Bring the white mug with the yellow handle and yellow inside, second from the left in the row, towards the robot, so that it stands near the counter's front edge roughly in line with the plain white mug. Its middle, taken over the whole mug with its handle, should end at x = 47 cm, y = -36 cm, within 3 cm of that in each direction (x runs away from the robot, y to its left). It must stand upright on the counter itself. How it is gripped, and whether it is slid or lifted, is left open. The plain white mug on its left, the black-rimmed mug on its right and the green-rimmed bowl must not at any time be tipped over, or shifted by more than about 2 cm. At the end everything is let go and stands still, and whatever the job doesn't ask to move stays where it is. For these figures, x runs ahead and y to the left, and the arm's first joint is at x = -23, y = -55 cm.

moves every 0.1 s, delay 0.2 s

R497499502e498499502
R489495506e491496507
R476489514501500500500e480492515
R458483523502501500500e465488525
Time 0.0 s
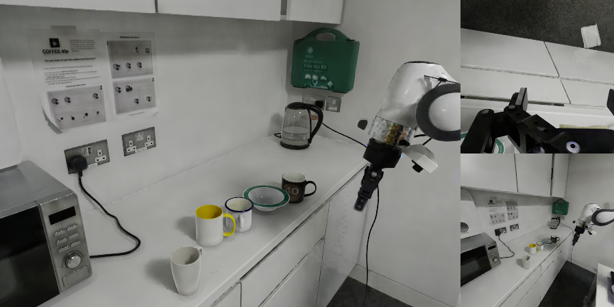C522 R576603416476597499452487413088e687520346

R440480532503501500500e449486535
R424481539503501500500e434486544
R410485544504501499500e420489551
R399491548505502499500e409496555
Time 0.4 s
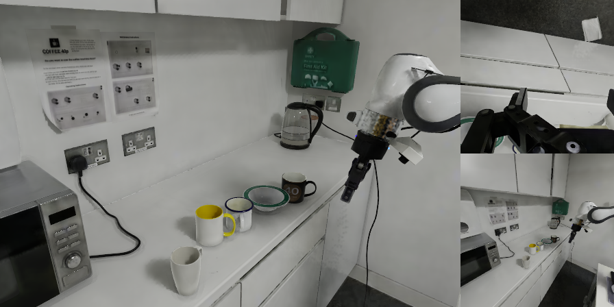C522 R567598421475597500452488413088e680518351

R390498549505502499500e401505556
R385507547506502499500e396516555
R382515544506501499500e394527552
R383523539506501500500e396537547
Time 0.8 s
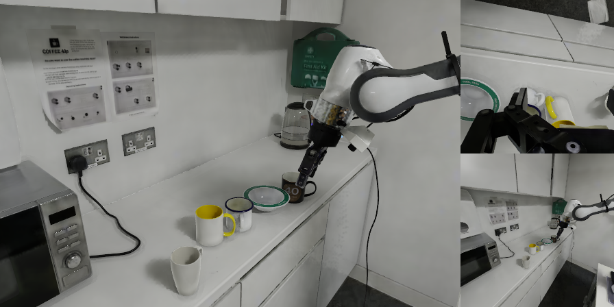C522 R542595432474596505452491413088e659517364

R386529533506501500500e400546540
R394533528507501500500e408553533
R404534523507501501500e417556527
R415533518506501501500e429556521
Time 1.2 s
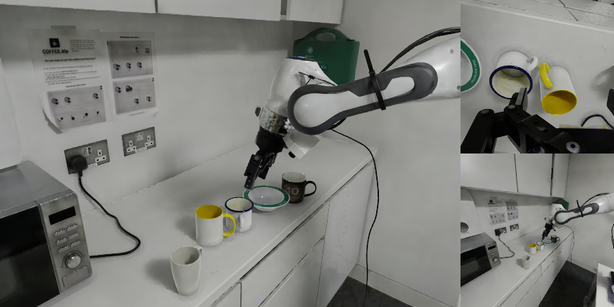C522 R511602441474596509452495412088e633525377

R429529514506501501500e441552516
R444522512506501501500e454545511
R459513510505501501500e468534507
R474504509504501501500e480522504
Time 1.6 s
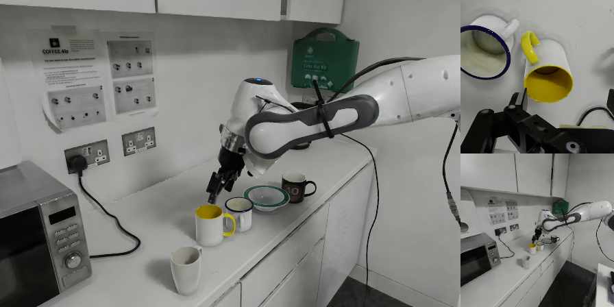C522 R489614444473596512452498412088e614538383

R484497508503501501500
R491494508
R494494506
R496495505
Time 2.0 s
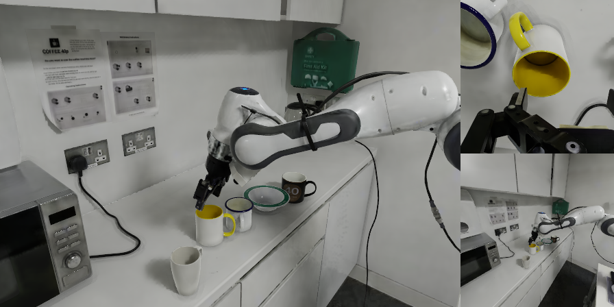C522 R482617445472595514453499412088e608544385

R497497504
R498499503
hold
hold
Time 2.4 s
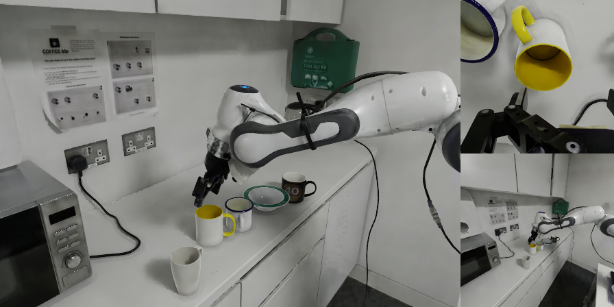C522 R481616447472595515452500412088e608545385

hold
hold
hold
hold
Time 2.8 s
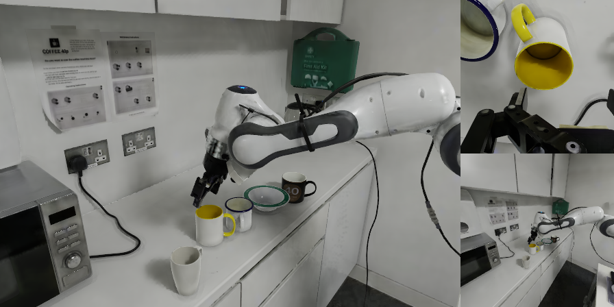C522 R480616447472595516452501412088e607545385

hold
hold
R501506494499500499460
R502512489499500498460
R501519487499500498460
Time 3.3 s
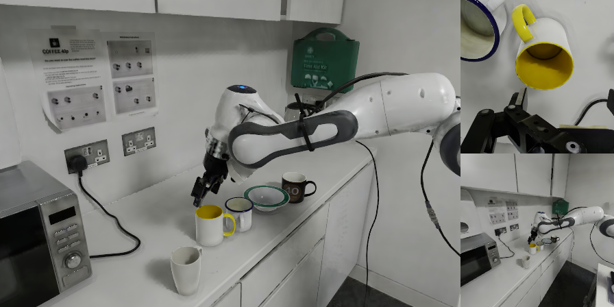C522 R481616447473595516452501412086e607545385

R501523487499500498465
R501525491498500497475
R501525495498500498485
R500523499499500498495
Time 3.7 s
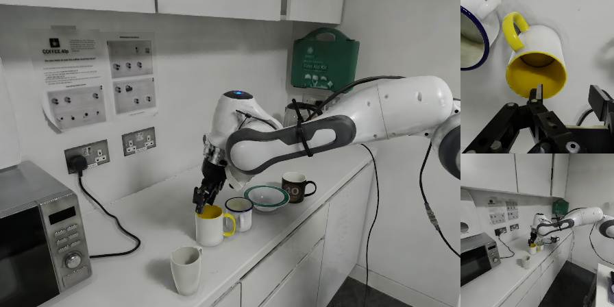C522 R480621444475596515452501412049e606547384

R498521500499500498500
R496518501
R495515501499500499500
R495510501
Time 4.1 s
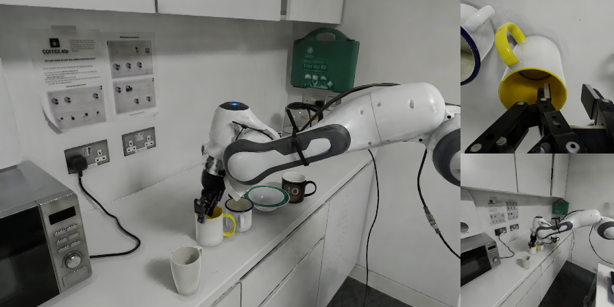C522 R481628443478597514452502412039e604549385

R495508501
R495508501
R496508501499500500500
R496509501
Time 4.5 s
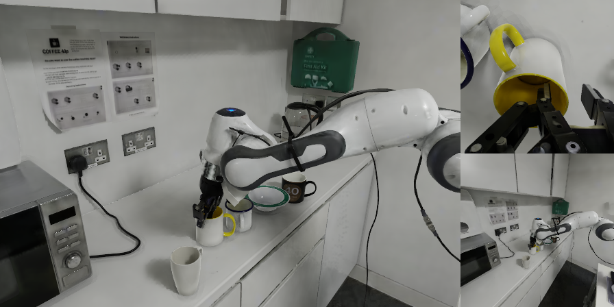C522 R480632443479597513452502412039e602551385

R496509502498500499500
R496507501
R496504502
R497502502
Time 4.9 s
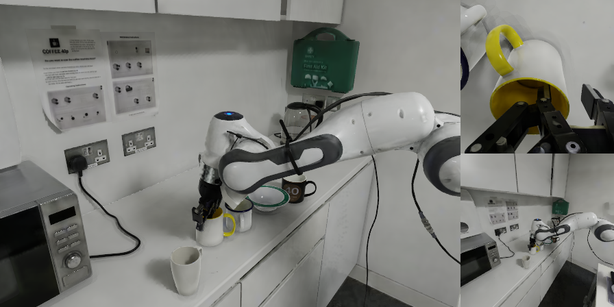C522 R480634443480597513452502412039e601553386

R498500502
R498500501
hold
hold
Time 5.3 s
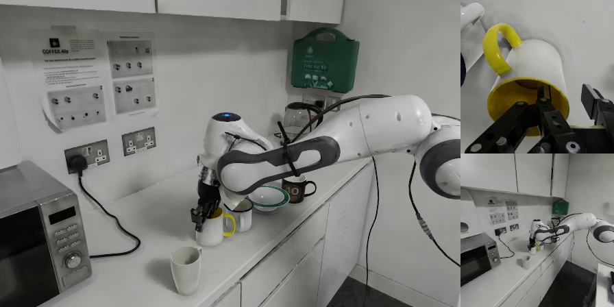C522 R479635443481597513452502412039e601554386

hold
hold
R499500498
R499500497
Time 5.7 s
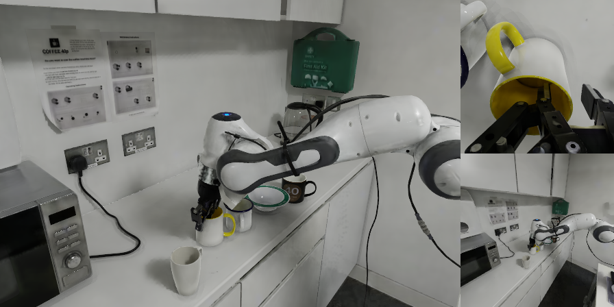C522 R479635444481597513452502412039e600555387

R499500498
hold
hold
hold
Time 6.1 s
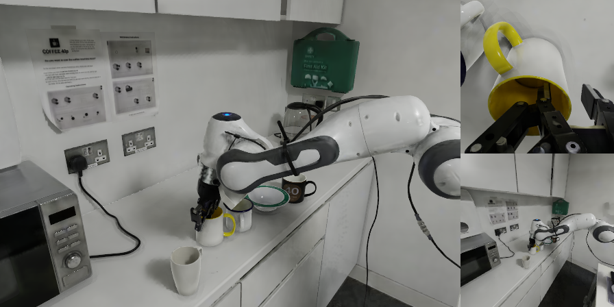C522 R479635444480597512452501412039e600555387

hold
R501500500500500500461
R501500500500500500461
R501500500500499500464
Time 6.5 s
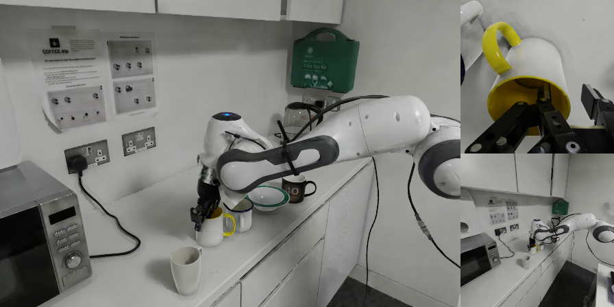C522 R479635444480597512451501413037e601555387

R501500500500499500474
R501500500500499500484
R500500500500500500494
R500500500501500500495
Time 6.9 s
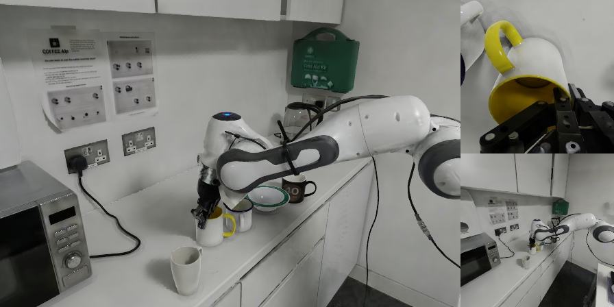C522 R479635444480597512452501413006e601555387

R500500500501500500495
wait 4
R500494498
R500487497
R503483491
R506479484
R513479478
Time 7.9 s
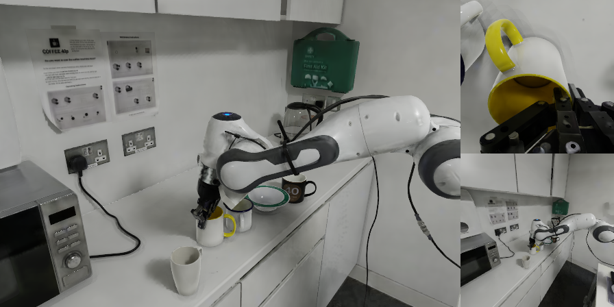C522 R479635443480597511452500412006e601555387

R521481474
R527484474
R529487476
R529490480
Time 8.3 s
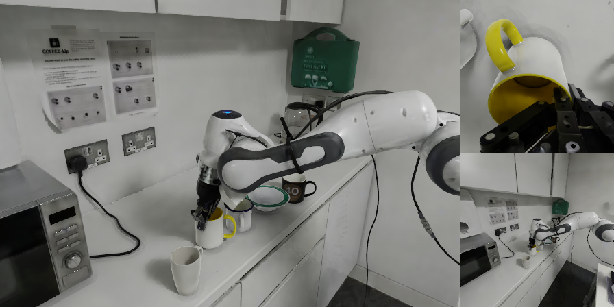C522 R479632437480597511453500412006e602551384

R529492484502502501495
R527494490502502501495
R525495495502502501495
R519497498503502501495
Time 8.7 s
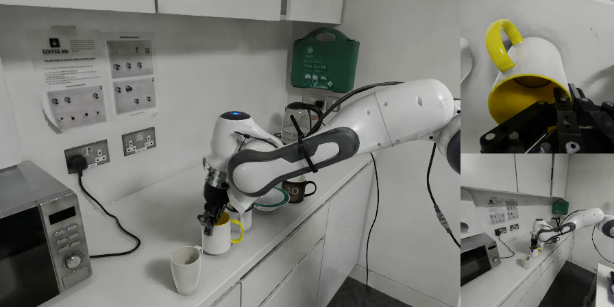C522 R485632431481598509454499411006e606544381

R513499500503502502495
R509500501503502502495
R507500501503502502495
R506499501503502502495
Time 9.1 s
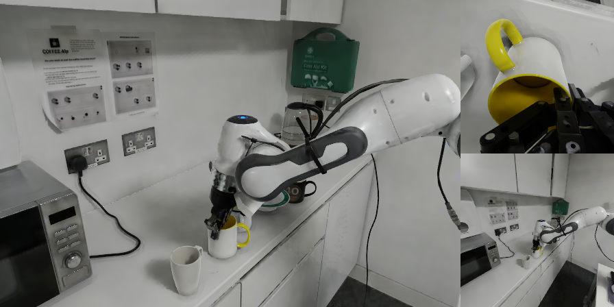C522 R489635430481598509454499411006e609541380

R506501501502502501495
R506503501502502501495
R506506501502502500495
R506506501502502500495
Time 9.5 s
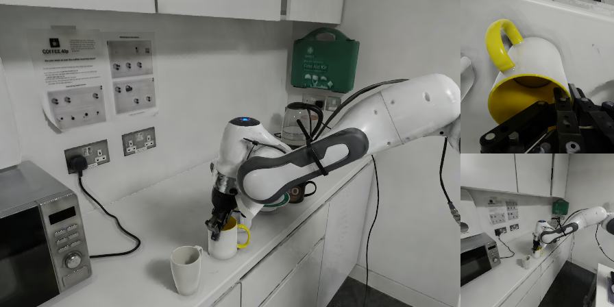C522 R489635430480597510454499411006e609541380

R506506501502502500495
R506506501502502500495
R506506501502502500495
R506506501
R506506501
R505506501
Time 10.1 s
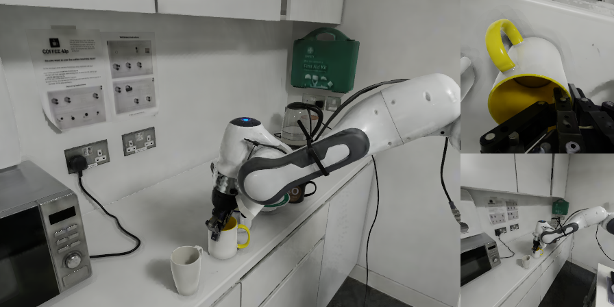C522 R489635430480597510453499412006e610541380

R505506501
R505504501502502500534
R505502501502502500534
R505500501501502500532
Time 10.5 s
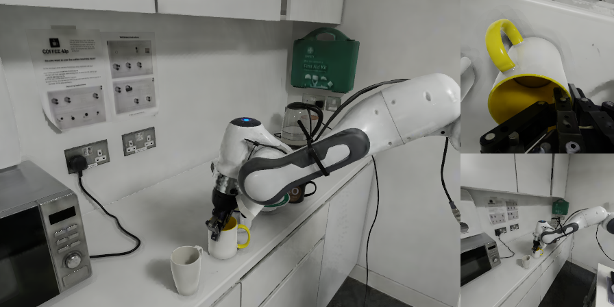C522 R489635430479597510453500412007e610541380

R503496501501502500522
R503482501502502501513
R504470501
R509453498
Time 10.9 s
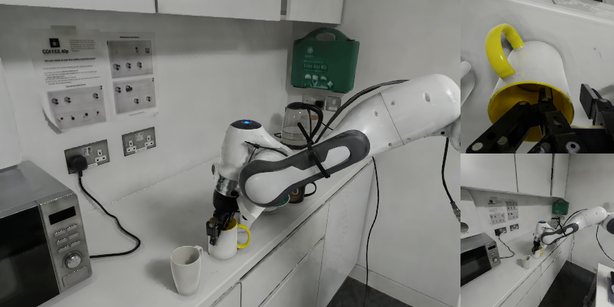C522 R490636430480597510453500412038e610540380

R514440495
R521440492
R524445490
R521464493
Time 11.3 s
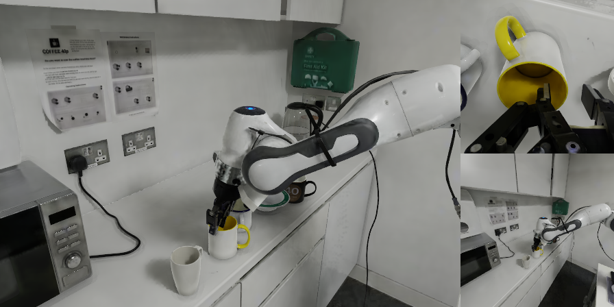C522 R490625429478597511453500412039e613537379

R517481495500502497500
R513494498500502497500
R510499499500502497500
R508500500
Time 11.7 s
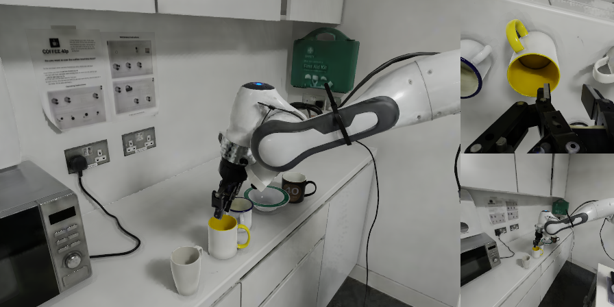C522 R493614427478597511453499412039e618532377

R507498500
R506497500
R504496500
R503496499
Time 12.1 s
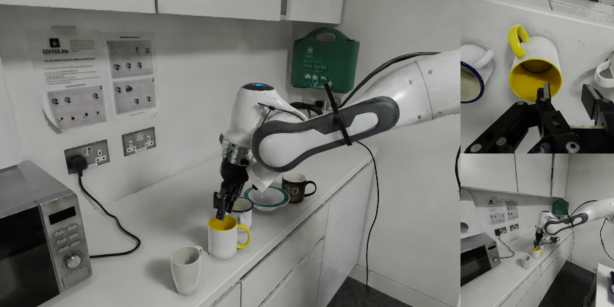C522 R495615427480597511452500412039e619532377

R502497499
hold
hold
hold
